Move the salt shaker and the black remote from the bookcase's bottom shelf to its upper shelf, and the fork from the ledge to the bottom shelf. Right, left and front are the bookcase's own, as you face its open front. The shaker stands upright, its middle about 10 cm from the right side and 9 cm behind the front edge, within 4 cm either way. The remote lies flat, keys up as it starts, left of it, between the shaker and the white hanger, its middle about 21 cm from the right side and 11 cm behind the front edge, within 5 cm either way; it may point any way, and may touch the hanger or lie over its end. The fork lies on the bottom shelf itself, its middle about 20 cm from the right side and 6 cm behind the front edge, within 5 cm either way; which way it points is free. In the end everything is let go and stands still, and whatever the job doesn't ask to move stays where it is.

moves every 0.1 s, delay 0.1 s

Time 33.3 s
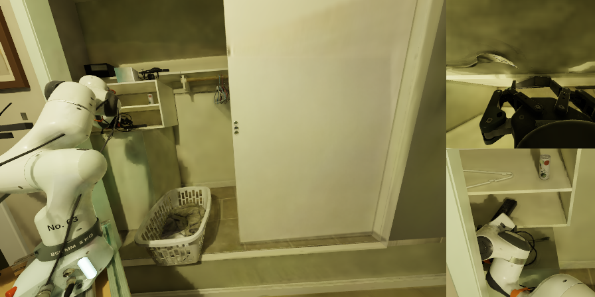C513 R299510546507554584400500508087e364476397

R501501498
R501501498
R501501498
R501501498
R501501498
R501501498
R501501498
R501501498
R501501498
R501500498
R501500498
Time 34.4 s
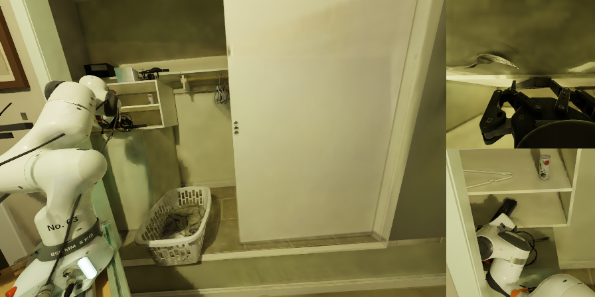C513 R300510546507554584400501508087e364476397

R500499498
R500499498
R500499498
hold
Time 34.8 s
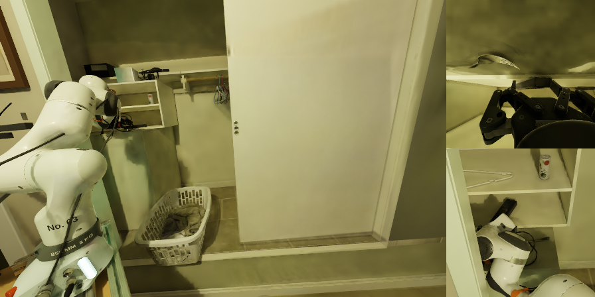C513 R300510546507554584400501507087e364475397

hold
hold
R499500500500500501460
R499500500500500501460
